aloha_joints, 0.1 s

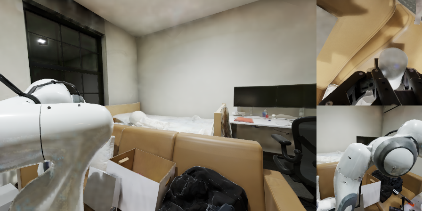R joints 63 70 -4 -82 -30 170 59, 353 630 128, 27 19 -94, -55 84 2, 26. Camera -121 -304 721, 90 44 -8, 44 -90 -1
[1.098, 1.227, -0.065, -1.439, -0.520, 2.971, 1.028, 0.30]

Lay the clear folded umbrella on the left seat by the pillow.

[1.132, 1.405, -0.119, -1.259, -0.517, 3.052, 1.063, 0.00]
